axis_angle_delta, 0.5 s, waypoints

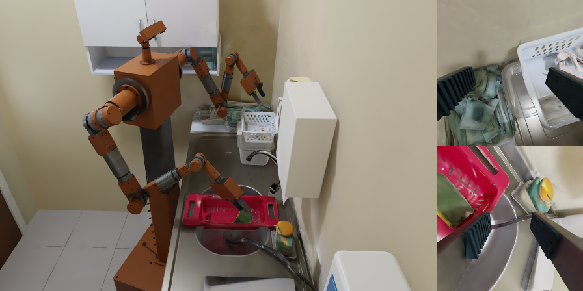R 530 -228 267, 70 -4 -71, 60 -51 62, 50. L 412 512 428, 58 0 -81, 0 -100 0, 88. Camera 785 -1243 1306, -28 78 -56, 94 34 0

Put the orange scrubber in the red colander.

right position: 7.7 -4.8 3.2; rotation: 0.78 0.26 -0.57 33.7; gripper: 8.8
left position: 0.0 0.0 0.0
